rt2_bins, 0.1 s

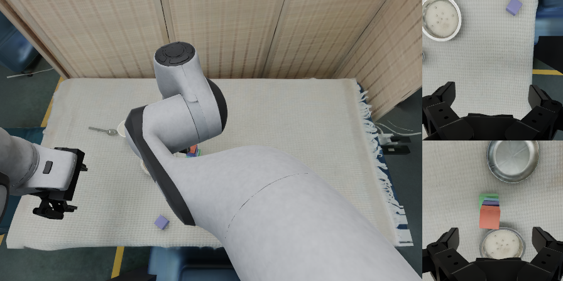R 523 14 241, -1 1 -100, -100 8 1, 85. L 332 256 318, 2 -1 -100, -100 -2 -2, 85. Camera 240 -74 858, 40 3 -91, 7 -100 0

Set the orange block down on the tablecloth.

0 129 129 125 128 128 128 0 128 128 128 128 128 128 0
